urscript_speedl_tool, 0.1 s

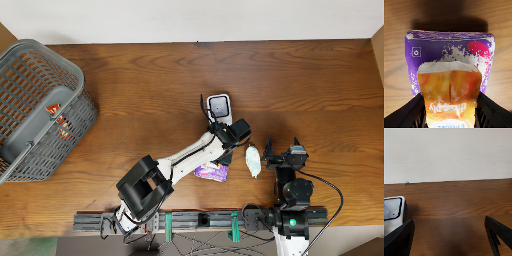R 286 760 210, 4 9 99, 100 -2 -4, 81. L 76 861 176, -1 100 -1, 98 1 -19, 49. Camera 944, 0 95 32, 100 0 0

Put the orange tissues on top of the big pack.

speedl(in_tool([0.000, 0.000, 0.000, 0.00, 0.00, 0.00]), a=5) # right
rq_move(43) # right
speedl(in_tool([0.000, 0.000, 0.000, 0.00, 0.00, 0.00]), a=5) # left
rq_move(137) # left
